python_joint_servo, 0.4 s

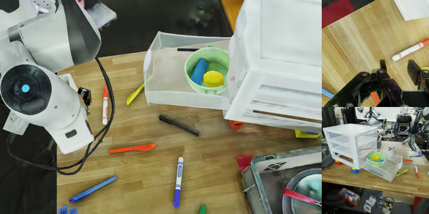R joints -13 23 -1 -118 10 125 -47, 504 -97 125, -26 19 -95, -38 88 28, 33. Camera 860 -186 777, -32 35 -88, 73 68 1
arm.servo_j([-0.223, 0.398, -0.019, -2.067, 0.173, 2.178, -0.819])
arm.gripper.move(0.033)

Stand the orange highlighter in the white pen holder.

arm.servo_j([-0.340, 0.362, 0.119, -2.241, 0.428, 2.581, -1.289])
